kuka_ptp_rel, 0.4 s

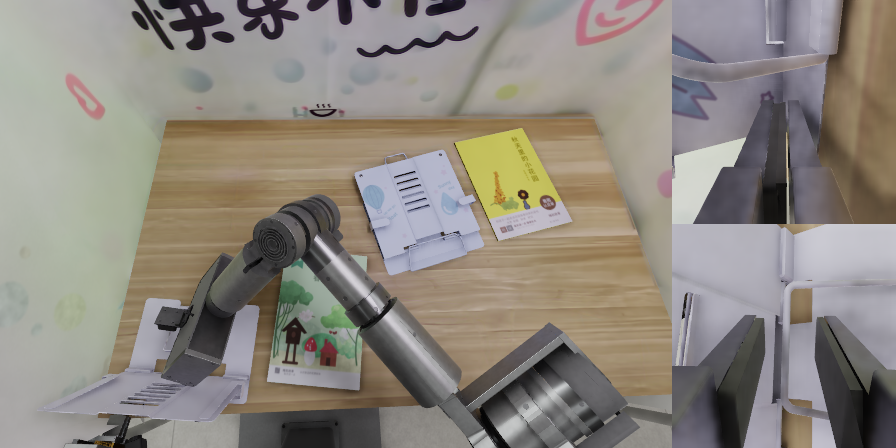R joints 147 -109 -129 -44 65 89 -33, 340 170 78, -33 59 -74, 88 -8 -46, 18. L joints -25 -113 116 -123 6 -7 119, 272 267 14, 95 -7 -31, -31 2 -95, 0. Camera 331 -49 640, 35 -5 -94, -4 -100 4

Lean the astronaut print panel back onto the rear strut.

R: PTP_REL {A1 0.35, A2 0.20, A3 0.19, A4 -0.16, A5 0.18, A6 0.52, A7 0.26}
R: GRIP(18.3)
